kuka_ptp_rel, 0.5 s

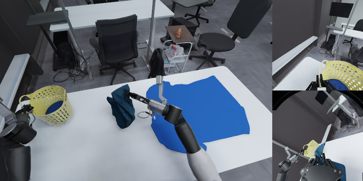R joints 14 21 -8 -103 87 40 -8, 549 -67 244, 70 71 -9, 34 -45 -83, 13. L joints -24 31 2 -89 -55 39 40, 613 480 196, 81 40 -43, 49 -86 11, 3. Camera 137 -19 794, 60 -14 -79, -23 -97 0

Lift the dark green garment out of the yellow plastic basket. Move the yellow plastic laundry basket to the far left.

R: PTP_REL {A1 -4.64, A2 4.51, A3 2.70, A4 8.89, A5 -5.69, A6 -1.08, A7 16.66}
R: GRIP(0.0)
L: PTP_REL {A1 -0.01, A2 -0.02, A3 -0.01, A4 -0.04, A5 -0.03, A6 0.09, A7 0.03}
L: GRIP(0.0)
